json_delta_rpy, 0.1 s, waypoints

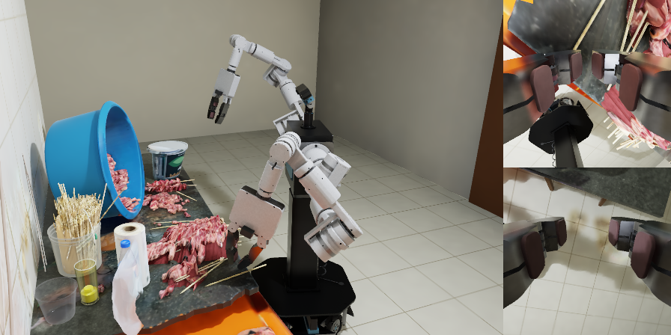R 445 -468 1036, 35 5 -94, 49 -86 13, 72. L 358 666 809, 29 -14 -95, 84 -43 33, 25. Base. Head 0 30. Camera 393 1983 1640, -6 -94 -34, -100 6 0

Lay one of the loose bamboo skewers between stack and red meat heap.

{"right": {"position": {"x": 0.9, "y": -0.9, "z": -0.2}, "rotation": {"roll": -0.1, "pitch": 0.1, "yaw": 0.0}}, "left": {"position": {"x": -10.1, "y": -7.2, "z": -2.0}, "rotation": {"roll": 2.0, "pitch": 2.2, "yaw": -5.3}}, "base": {"forward": 0.0, "left": 0.0, "turn_left": 0.1}, "head": {"pan": -0.2, "tilt": 0.3}}
